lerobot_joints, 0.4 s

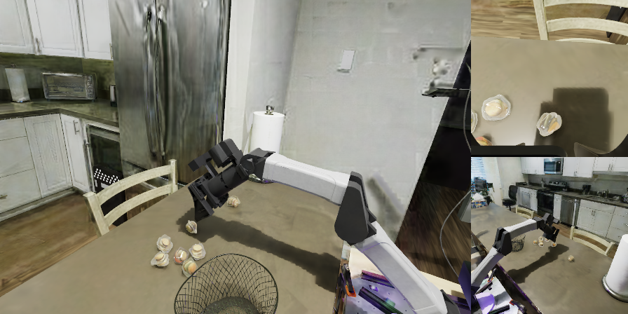R joints 0 142 146 -47 -5 -4, 615 10 76, 72 9 -69, 11 -99 -1, 60. Camera 254 533 499, 43 -83 -35, -88 -48 7
{"j1.pos": 0.0, "j2.pos": 142.2, "j3.pos": 145.8, "j4.pos": -47.4, "j5.pos": -4.8, "j6.pos": -4.3, "grip.pos": 81}

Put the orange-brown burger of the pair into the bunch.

{"j1.pos": -0.1, "j2.pos": 141.9, "j3.pos": 145.5, "j4.pos": -47.3, "j5.pos": -5.2, "j6.pos": -4.2, "grip.pos": 83}
